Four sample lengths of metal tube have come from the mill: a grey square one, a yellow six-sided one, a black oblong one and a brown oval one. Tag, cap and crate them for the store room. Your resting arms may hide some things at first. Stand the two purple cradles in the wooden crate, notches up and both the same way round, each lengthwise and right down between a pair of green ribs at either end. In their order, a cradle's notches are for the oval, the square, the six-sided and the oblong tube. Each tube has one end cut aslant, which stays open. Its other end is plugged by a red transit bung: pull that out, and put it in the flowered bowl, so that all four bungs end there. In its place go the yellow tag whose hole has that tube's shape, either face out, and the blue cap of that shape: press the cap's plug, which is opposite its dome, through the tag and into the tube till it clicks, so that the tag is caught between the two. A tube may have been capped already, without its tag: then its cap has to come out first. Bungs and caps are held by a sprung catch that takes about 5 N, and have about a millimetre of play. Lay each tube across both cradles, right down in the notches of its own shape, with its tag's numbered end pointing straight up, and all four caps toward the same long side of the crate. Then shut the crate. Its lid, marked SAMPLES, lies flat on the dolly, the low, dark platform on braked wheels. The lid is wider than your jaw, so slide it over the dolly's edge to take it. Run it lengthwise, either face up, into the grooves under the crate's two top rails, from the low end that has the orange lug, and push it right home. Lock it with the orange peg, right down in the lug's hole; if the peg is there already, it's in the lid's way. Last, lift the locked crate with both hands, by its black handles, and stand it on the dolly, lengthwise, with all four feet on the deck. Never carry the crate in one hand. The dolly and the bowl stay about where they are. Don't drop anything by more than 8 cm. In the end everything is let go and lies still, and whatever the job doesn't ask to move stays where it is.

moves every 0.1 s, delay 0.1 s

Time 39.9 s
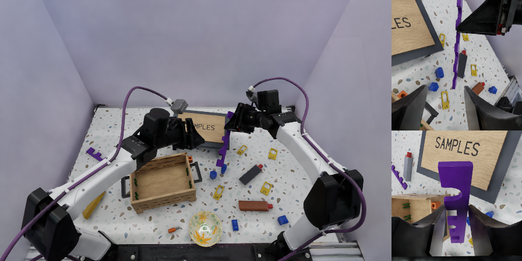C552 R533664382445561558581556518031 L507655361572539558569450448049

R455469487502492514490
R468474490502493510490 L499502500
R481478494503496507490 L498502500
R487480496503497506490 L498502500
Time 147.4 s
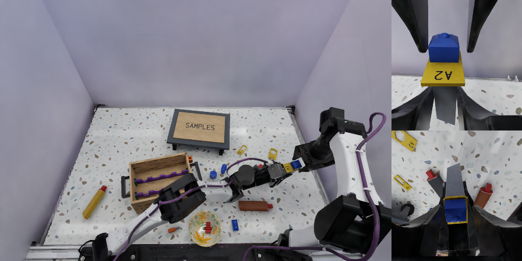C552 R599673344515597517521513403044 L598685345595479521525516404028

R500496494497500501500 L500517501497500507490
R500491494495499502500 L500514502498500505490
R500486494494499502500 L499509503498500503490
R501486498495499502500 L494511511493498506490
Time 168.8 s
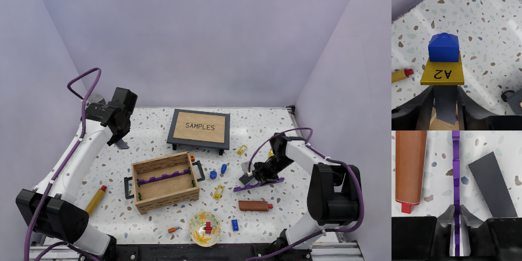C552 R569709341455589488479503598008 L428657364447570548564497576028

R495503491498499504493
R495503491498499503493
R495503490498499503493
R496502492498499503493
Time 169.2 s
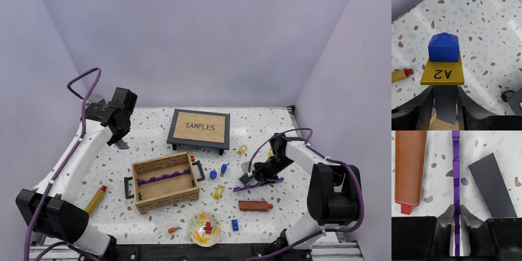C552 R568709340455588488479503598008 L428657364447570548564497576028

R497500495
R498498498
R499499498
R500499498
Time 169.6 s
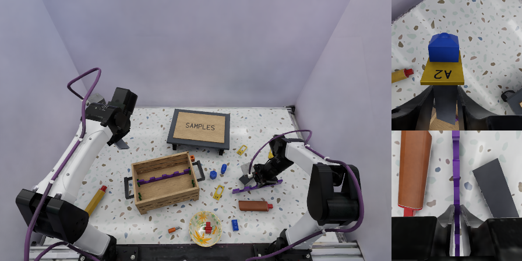C552 R567710339453587486478503597008 L428657364447570548564497576028

R501499498
hold
hold
hold
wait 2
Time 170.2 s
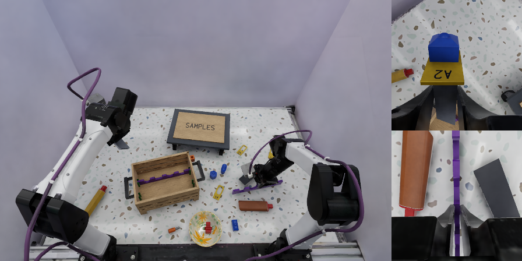C552 R567710339452587486478504597008 L428657364447570548564497576028

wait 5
R500503502
R500505503502500500493
R500508503
R500511503502499500493
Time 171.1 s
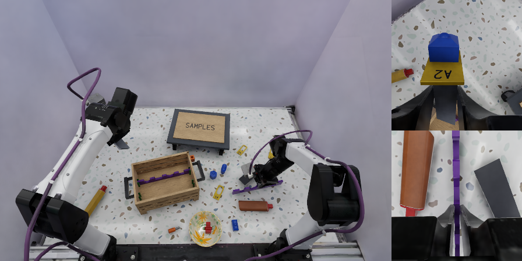C552 R567710338452587486478504597008 L428657364447570548564497576028

R500512505
R500511506
R500511504
R499512502500499500493
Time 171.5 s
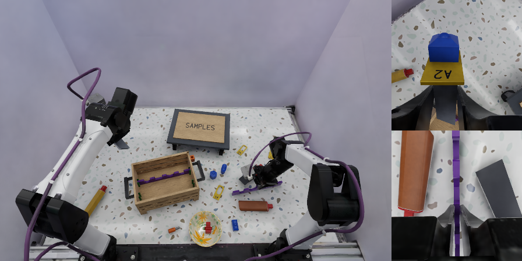C552 R567712338452587487478503597008 L428657364447570548564497576028

R499511501
R499509502
R500508502
R500508502
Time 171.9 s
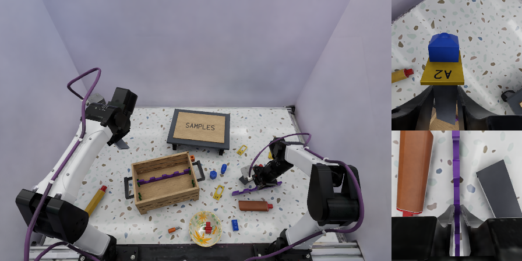C552 R567712338452587487477502597008 L428657364447570548564497576028

R499508502
R499508502
R500507501
R500504501
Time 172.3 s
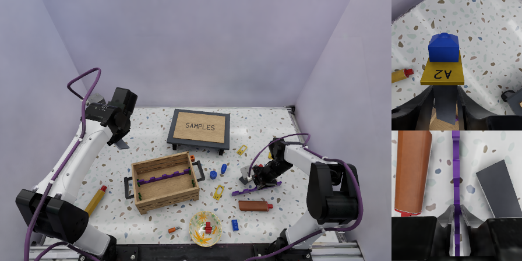C552 R567713338452587486477503597008 L428657364447570548564497576028

R500503501
R500503501
R500502500
R500502500
R500502500500500500527
R500502500500500500527
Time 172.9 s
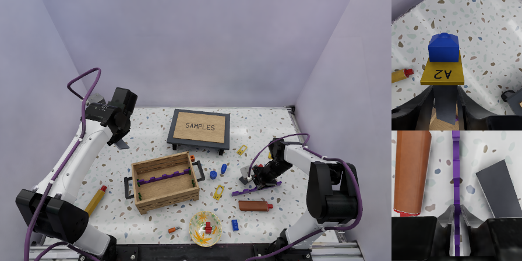C552 R567714338452587486477503597009 L428657364447570548564497576028

R500502499500500500524
hold
R500497500
R500497500
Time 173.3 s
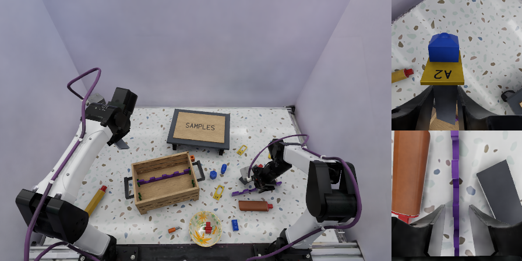C552 R567715338452587486477503597033 L428657364447570548564497576028

R500497500
R500494499
R500491498499500500500
R500483495498500500500
R500475494497500500500
R500466501500504500500
R500461507502508500500
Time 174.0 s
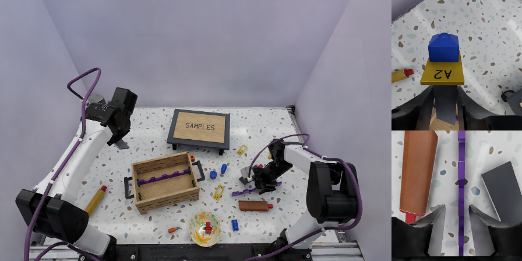C552 R567713337452586484477506597033 L428657364447570548564497576028

R499463507499521501500
R497467505496533502500
R497475513496550505500
R498481524498563506500
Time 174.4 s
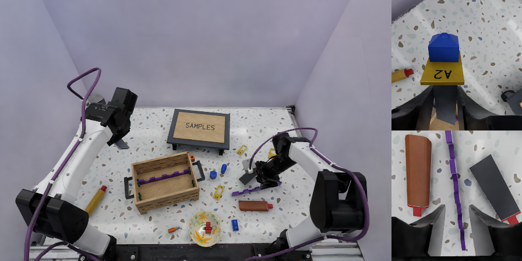C552 R567704339451587493494505600033 L428657364447570548564497576028

R497488525498568509500
R495492523498567511500
R497494518497566511500
R500494515497565509500
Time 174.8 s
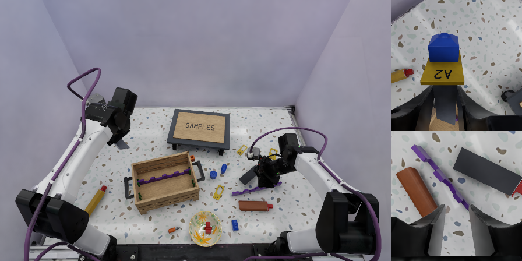C552 R567701341450585519550509586033 L428657364447570548564497576028

R506496513498564506500
R509498512498564504500
R511500510499564503500
R514500510500566501500
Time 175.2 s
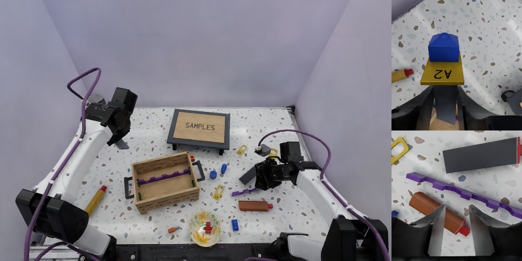C552 R567702339464585539588517545033 L428657364447570548564497576028

R515499511503566501500
R516497512505567501500
R515495514508566502500
R513493515510565503500
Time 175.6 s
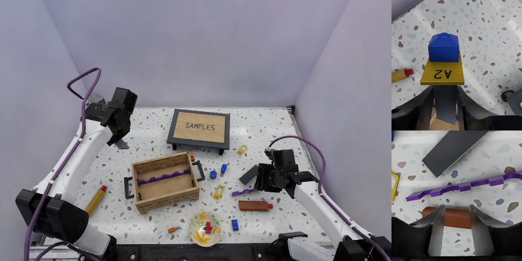C552 R568704337488587549598517492033 L428657364447570548564497576028

R511494512509563504500
R510496507507563505500
R510498501505562505500
R509499497503561504500
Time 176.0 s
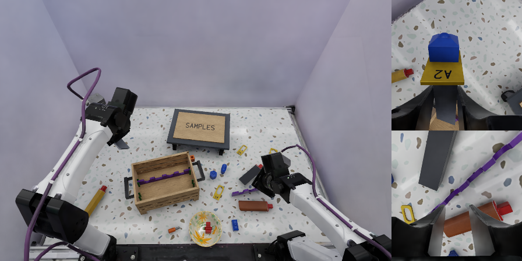C552 R568705337511586549581521445033 L428657364447570548564497576028

R507494500503555501500
R506491504503549498500
R504490510503537496500
R501490514504527495500
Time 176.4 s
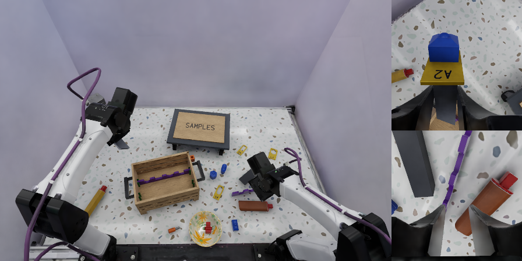C552 R567706334528589535547518414033 L428657364447570548564497576028

R502490515505518495500
R502490515506513495500
R505490513506509495500
R505491511506506495500
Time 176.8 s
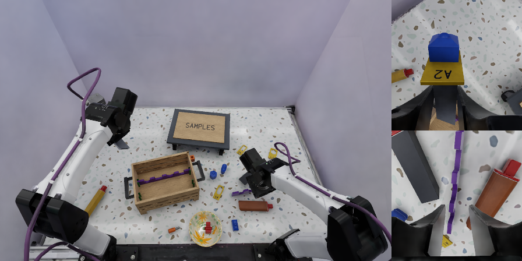C552 R565706335534590528533517407033 L428657364447570548564497576028

R506491511506504495500
R506491511506503494500
R506491511506503494500
R506491511506502494500
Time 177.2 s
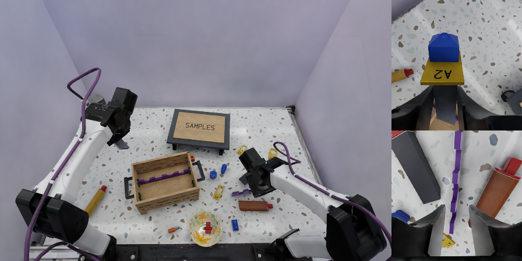C552 R565706335535590528531517406033 L428657364447570548564497576028

R505492510505502495500
R505495507503502496500
R504497504502501497500
R502499501
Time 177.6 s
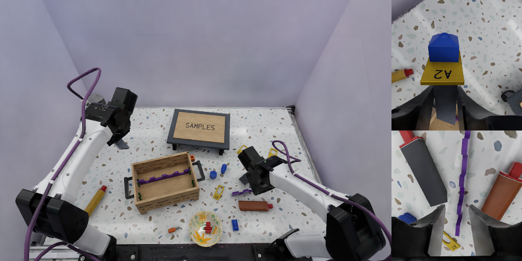C552 R566704338538587531529520407033 L428657364447570548564497576028

hold
hold
hold
hold
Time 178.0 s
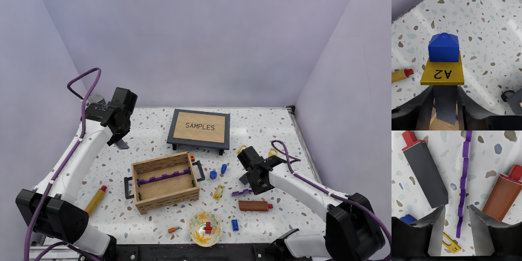C552 R566703338540586532530520407033 L428657364447570548564497576028

R502504500498501500500
R505507500496502499500
R509514500493504497500
R511518501491505496500
R511516502492505497500
R510513502493505497500
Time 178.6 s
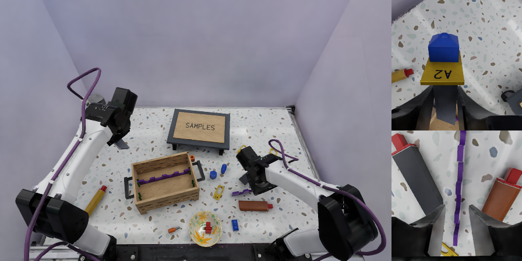C552 R568708338544587524528513405033 L428657364447570548564497576028

R508510502495504498500
R507509503495504498500
R507509502495504498500
R507507502496504499500
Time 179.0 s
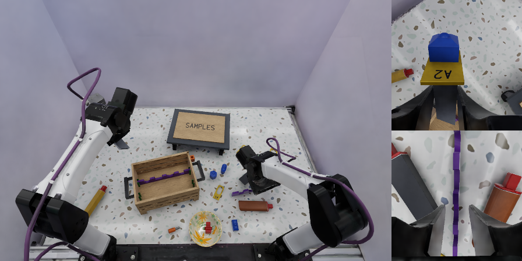C552 R570711338547587518525506403033 L428657364447570548564497576028

R507507501496504498500
R508507500496504498500
R506506500497503499500
R506503499498502499500
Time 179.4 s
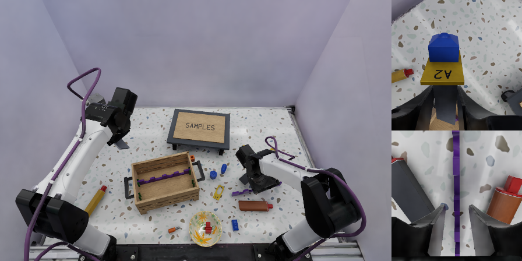C552 R571714339549586513522502403033 L428657364447570548564497576028

R504501499
R503500500
R503500499
R503500499
R503501499
R503500499
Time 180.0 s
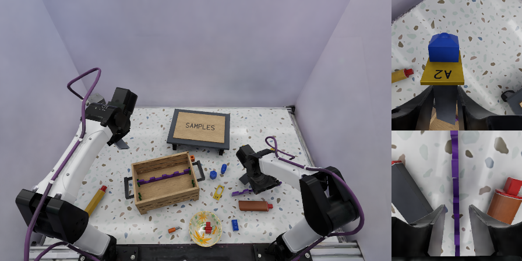C552 R572714339549586512522502402033 L428657364447570548564497576028

hold
hold
hold
hold
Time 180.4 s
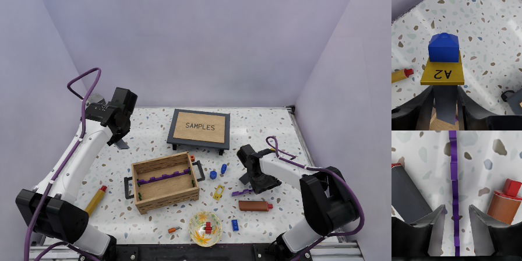C552 R573714339549586512521501402033 L428657364447570548564497576028

hold
R500501500499500500466
R500501500499500500466
R500500500500500500479
R500502498499500500493
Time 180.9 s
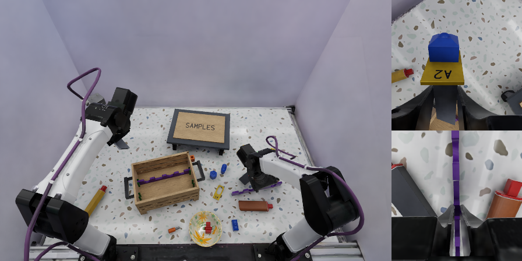C552 R573714339549586512521502402008 L428657364447570548564497576028

R499501498499500500493
R500501498499500500493
R500497497 L492497503501496500490
R501494495498500500493 L484494505502493499490
R499486492495497500493 L476490508503490499490
R496478492494494501493 L473486512504489499490
R484471497491482505493 L482489511503493499490
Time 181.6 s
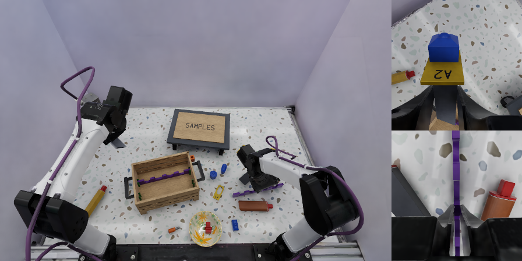C552 R573713337551586509521497402008 L423655365444569546560494580028

R473468499487472509493 L492496508501496500490
R459468502484457514493 L498502504
R449469502481447517493 L500503504
R444472502482442517493 L500503504
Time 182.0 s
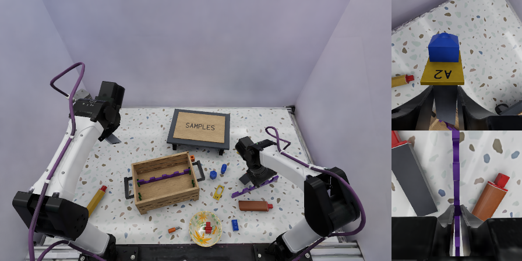C552 R567704339543590511544489411008 L420652366443568546556492582028

R443473502484440516493 L500503504
R444475502487441515493 L500502504
R446476502489442514493 L500500502
R447474502492443514493 L499498501
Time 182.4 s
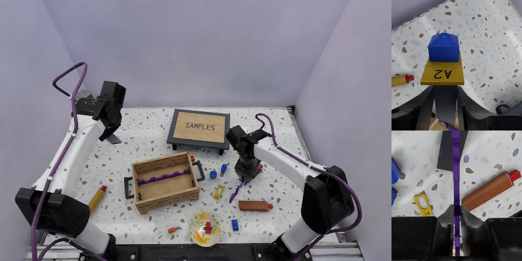C552 R552696342524596516585488448008 L420654367443569544556493583028

R447472502494443514493 L499497499
R446472500496442514493 L499498499
R447471499498442514493
R446471499500442514493
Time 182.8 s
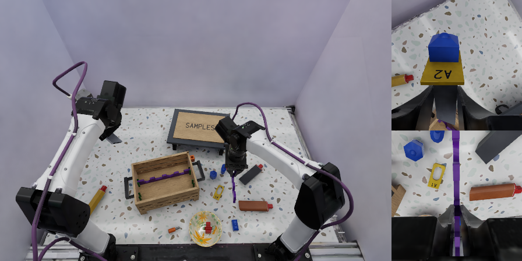C552 R538688343505598517600495498008 L420653367443569544555493583028

R446470498502443514493 L498499500
R445470499505444515493 L498499500
R444470499507444516493
R438473499510445517493
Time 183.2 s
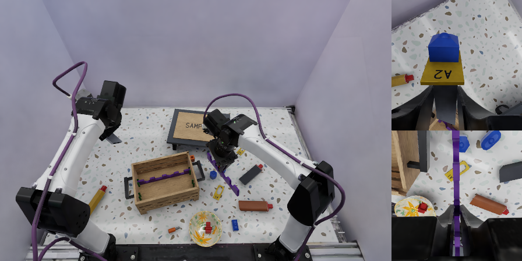C552 R525680344487598517588504547008 L420653367443569544555493583028

R431476500512446517493
R418483500515446519493
R406487503518446522493
R400495498518449522493
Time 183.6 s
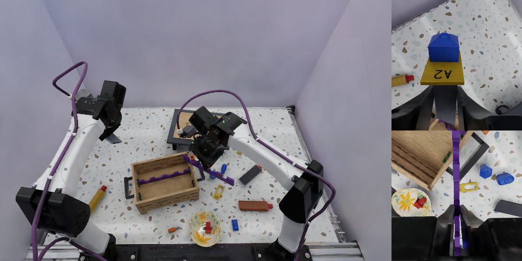C552 R508676343470594513555506583008 L420653367442569544555493583028

R398499492517452522493
R410502485513460520493
R422502480509467517493
R442498483506477515493
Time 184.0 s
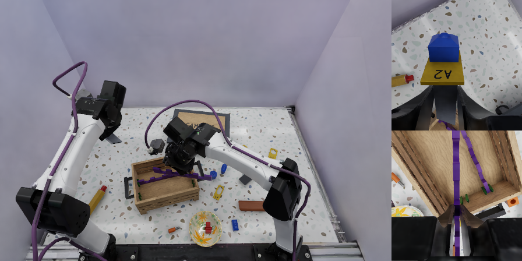C552 R486682338457590506515501599008 L420653367442569544555493583028

R455493487504484513493
R466488492503489512493
R473485496502492512493
R475485498501494512493
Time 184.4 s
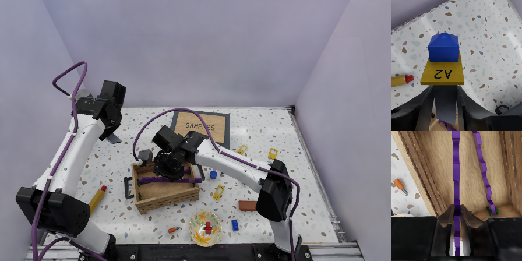C552 R478685334455589502502499600008 L420653367442569544555493583028

R477485498501495511493
R477485498501495511493
R477485498501495511493
R480487498501495510493
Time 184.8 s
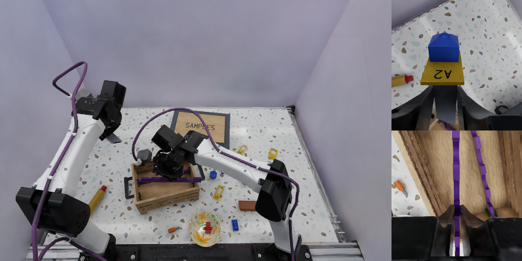C552 R477684335453588502501498600008 L420653367442569545555493583028

R484491497501496508493
R491494498500498505493
R496497499
hold
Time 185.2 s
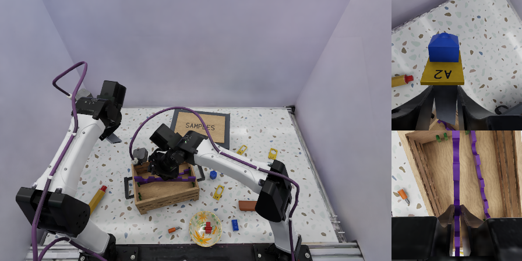C552 R472681334446584500497498600008 L420653367442569545555493583028

R502499501
R503500501
R503500500
R503500500
R503500501
R503500501
R503500500
R503500500
R503500500
R503500500
R503500500
R503500500
R502500500
R502500500
hold
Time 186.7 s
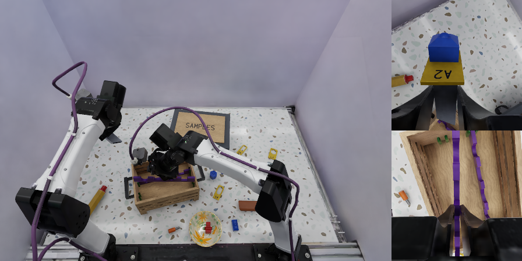C552 R472681334446584500497498600008 L420653367442568545555492583028

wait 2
R499501501501500500493
R497503502502499501493
R495509504503499502493
R493515506503498504493
R494518505503497504493
